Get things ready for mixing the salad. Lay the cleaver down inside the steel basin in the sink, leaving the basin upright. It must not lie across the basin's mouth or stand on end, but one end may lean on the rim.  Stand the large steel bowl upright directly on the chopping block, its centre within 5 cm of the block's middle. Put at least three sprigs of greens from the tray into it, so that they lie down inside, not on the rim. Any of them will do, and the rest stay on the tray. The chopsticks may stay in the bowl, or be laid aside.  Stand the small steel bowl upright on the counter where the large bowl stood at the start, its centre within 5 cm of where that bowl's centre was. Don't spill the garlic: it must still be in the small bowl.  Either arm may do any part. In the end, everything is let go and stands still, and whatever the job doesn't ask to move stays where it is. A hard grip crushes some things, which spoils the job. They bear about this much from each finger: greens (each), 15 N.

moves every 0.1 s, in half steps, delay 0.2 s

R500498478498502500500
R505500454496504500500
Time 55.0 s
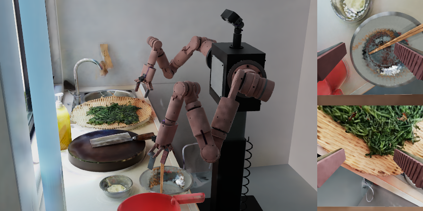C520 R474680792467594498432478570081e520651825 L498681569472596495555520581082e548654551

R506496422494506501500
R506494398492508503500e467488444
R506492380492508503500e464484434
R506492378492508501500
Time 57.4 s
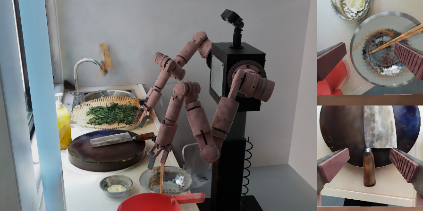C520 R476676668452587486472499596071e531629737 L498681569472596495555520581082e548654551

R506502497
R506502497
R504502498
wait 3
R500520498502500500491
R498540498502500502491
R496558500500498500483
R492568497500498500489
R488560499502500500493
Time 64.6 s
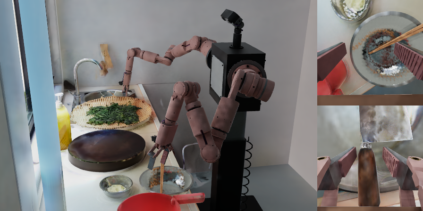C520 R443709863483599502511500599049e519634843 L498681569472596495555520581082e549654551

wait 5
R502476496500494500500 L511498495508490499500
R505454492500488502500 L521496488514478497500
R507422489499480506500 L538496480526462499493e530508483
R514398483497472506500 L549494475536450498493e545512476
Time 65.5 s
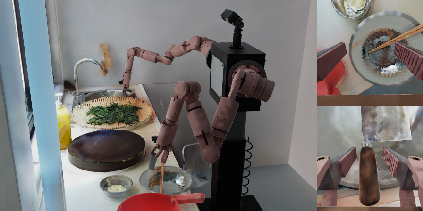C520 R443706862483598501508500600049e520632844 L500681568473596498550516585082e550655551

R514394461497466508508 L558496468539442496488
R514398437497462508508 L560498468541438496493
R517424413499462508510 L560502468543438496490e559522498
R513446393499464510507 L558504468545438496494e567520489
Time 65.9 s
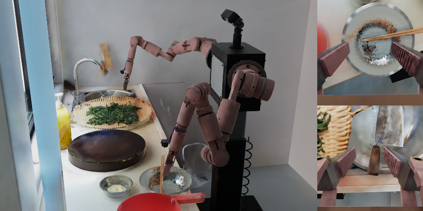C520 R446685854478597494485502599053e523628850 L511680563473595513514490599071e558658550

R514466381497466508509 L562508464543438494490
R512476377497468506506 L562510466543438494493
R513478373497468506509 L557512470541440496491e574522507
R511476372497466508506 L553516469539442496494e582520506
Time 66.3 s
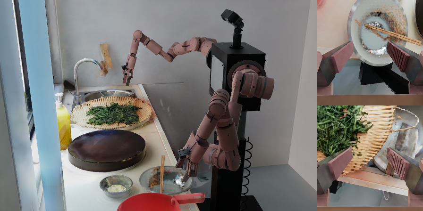C520 R449674831475596487459502591063e522630849 L524681556466589530468459586060e570663551

R511476372497466508509 L545514474528458497494
R513478373495468508506 L532510483518472498500
R512478379495468508509 L513506491510486499500e551502495
R512478385497470506506 L504502498e556498485
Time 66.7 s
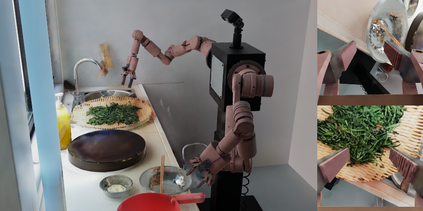C520 R452669804474594479438501578072e517632841 L534684550456582537441443557051e583667553

R507482410498478504506 L508504501
R504488436498484504500
R503494470500492502500 Le525496490
R501498492 Le525496490
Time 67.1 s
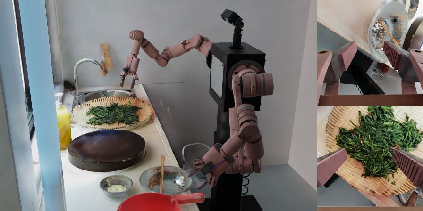C520 R454666782476593472424500565079e511633833 L535684550455581538438441552051e590667552

L504502498
hold
hold
hold
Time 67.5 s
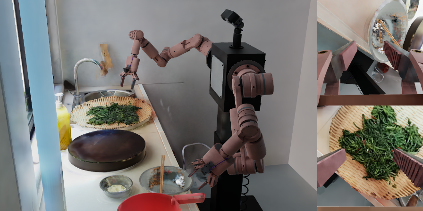C520 R454665780476593471423500563080e510633831 L535684550455581538438441552051e592667552

hold
hold
hold
hold
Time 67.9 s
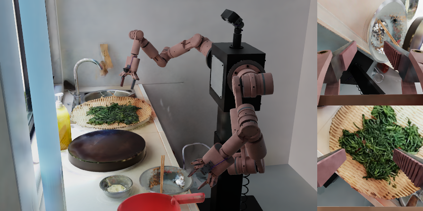C520 R454665780476593471423500563080e510633831 L535684550455581538438441552051e592667552

L491514507500500500493
L482530514498500500493
L476544524500502500488e527514529
L471552527500502500492e527514535
L481548524500500498495
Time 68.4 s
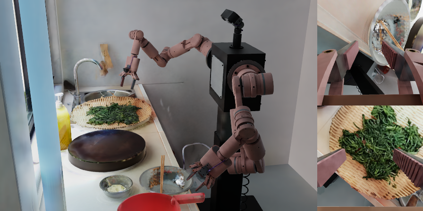C520 R454665780476593471423500563080e510633831 L530689552454580538439441552041e594669556

L482536520
L486526515
L491518511
L495508506500502500463
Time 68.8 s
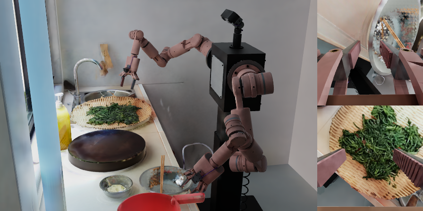C520 R454665780476593471423500563080e510633831 L528697556455581537438441553037e596671561

L498502502500502500463
L500500500500500500476
L500500500500500500493
L500500500500500500493
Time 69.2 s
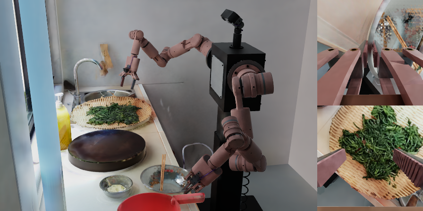C520 R454665780476593471423500563080e510633831 L527699557455581538438441553008e596671563

L500500500500500500493
hold
hold
hold
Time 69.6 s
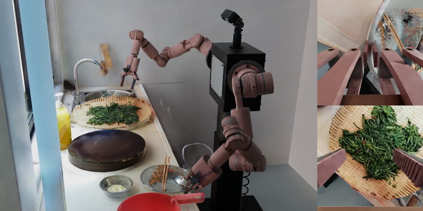C520 R454665780476593471423500563080e510633831 L527699557455581538439441553008e596671563

hold
L498486502
L498474504
L493452505
L491436507
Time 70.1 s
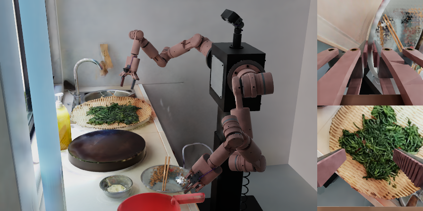C520 R454665780476593471423500563080e510633831 L527697558456581538438442553008e594670560

L476426518
L465420531500500504493
L445440551e457480466
L429462563e458486480
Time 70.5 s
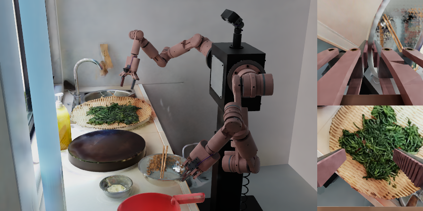C520 R454665780476593471423500563080e510633831 L523682562455581538438441552008e585668554

L426486575500504502493
L418494580
L421500589
L423500591502502502493
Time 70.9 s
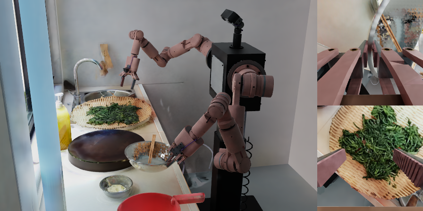C520 R454665780476593471423500563080e510633831 L506677576454580538439440552008e574666554

L428498595
L432498596e435500568
L434498598e438498574
L436496602
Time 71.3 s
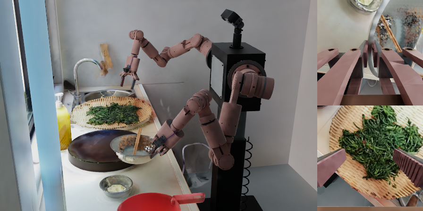C520 R454665780476593471423500563080e510633831 L492678592454580538439440552008e562666562

L439498602
L441500603
L444498601
L444498601500500498493
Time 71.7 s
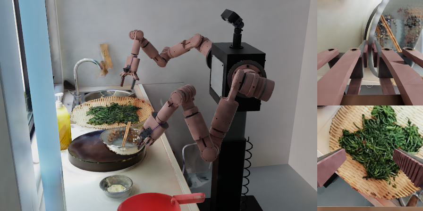C520 R454665780476593471423500563080e510633831 L478678613454580538439440552008e551665576

L449498591e464476563
L453496584
L461510568
L469522553
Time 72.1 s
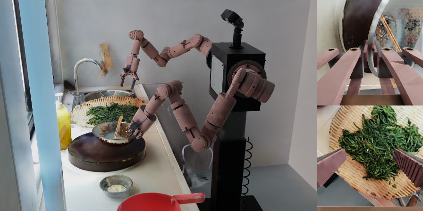C520 R454665780476593471423500563080e510633831 L467678633455581538438441552008e544661588

L483532532
L490534519
L495528508
L500520502
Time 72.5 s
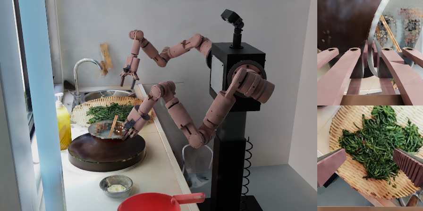C520 R454665780476593471423500563080e510633831 L461683643454580538439440552008e543660593

L500508500
hold
hold
hold
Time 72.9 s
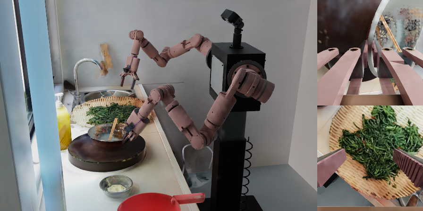C520 R454665780476593471423500563080e510633831 L461686643454580538439440551008e544661593

L500500500500500500523
L500500500498500500523
L500500500498500500519
hold
hold
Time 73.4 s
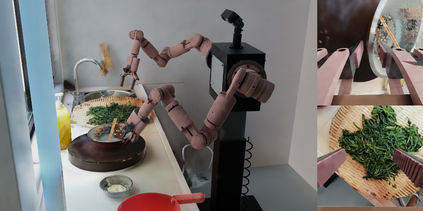C520 R454665780476593471423500563080e510633831 L461686643454580538439440552028e544661593

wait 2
L511480491
L522462482
L526450456500502500505
L531446433496504498505
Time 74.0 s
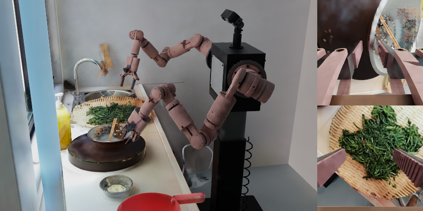C520 R454665780476593471423500563080e510633831 L463683642455581538439441553029e543660591

L518466403491506493506
L506486382489508489500
L503498368485508486506
L504502364483508486505
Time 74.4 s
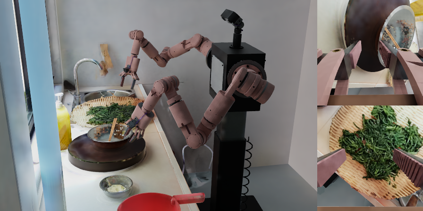C520 R454665780476593471423500563080e510633831 L468676626460584536439446558035e539656585

L504508364485508486506
L502514363485508486500
L504520364485508486506
L506522364487508489500
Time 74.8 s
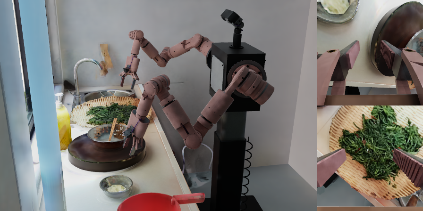C520 R454665780476593471423500563080e510633831 L470678594473592528439462569042e535648566

L505524370487506489505
L504526378487506489500e503466448
L503520408491504491500
L503514434495502493500
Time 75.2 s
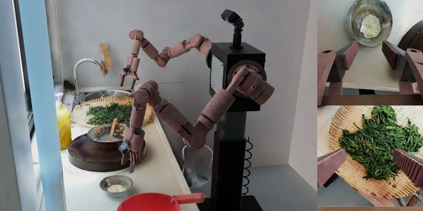C520 R454665780476593471423500563080e510633831 L471684566484597520441474577047e536641553

L501506466
L501500490
hold
hold
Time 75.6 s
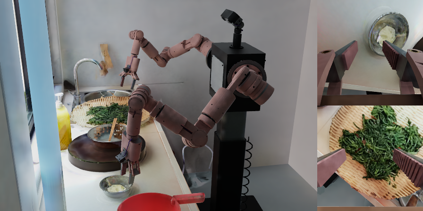C520 R454665780476593471423500563080e510633831 L471685558486597518441478577047e536638549

L498520504
L493538507
L495556510500500498489
L493564511500500498489
L495556510498500498492
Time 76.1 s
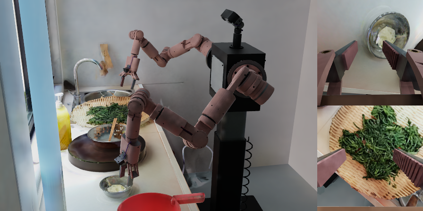C520 R454665780476593471423500563080e510633831 L469690559485597518441477577046e537640550

L495546508
L495534506
L500524504
L500510502500500500464
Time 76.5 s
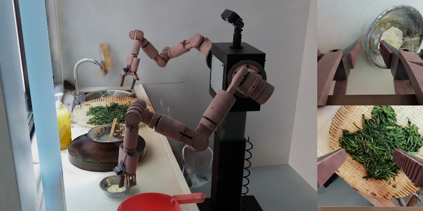C520 R454665780476593471423500563080e510633831 L468701561486598517440478577037e538644552

L500502502500500500464
L500500500500500500477
hold
hold
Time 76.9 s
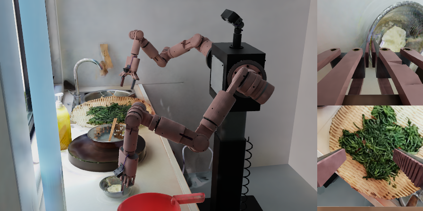C520 R454665780476593471423500563080e510633831 L468703561486598517440478577004e538644552

hold
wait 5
L506488501
L512474499
L534466499
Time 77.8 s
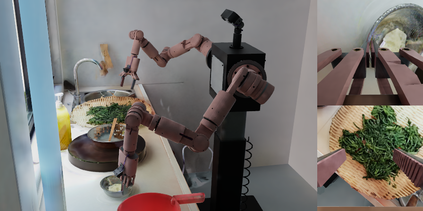C520 R454665780476593471423500563080e510633831 L468702561487598517441478578003e539645552

L555462497
L579480498
L593496497
L601502496
